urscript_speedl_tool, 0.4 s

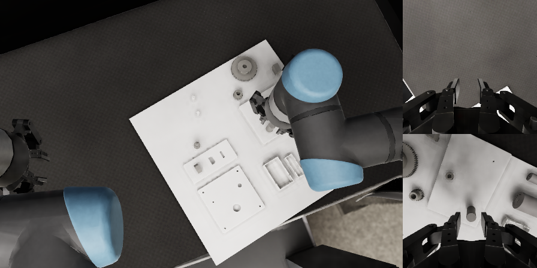R 154 760 183, 0 100 0, 82 0 -57, 32. L -273 609 69, 0 100 0, 6 0 100, 28. Camera 833, 0 98 21, 100 0 0

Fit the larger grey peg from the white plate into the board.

speedl(in_tool([0.000, -0.001, 0.011, 0.00, 0.00, 0.00]), a=5) # right
rq_move(158) # right
speedl(in_tool([0.000, 0.000, 0.000, 0.00, 0.00, 0.00]), a=5) # left
rq_move(172) # left
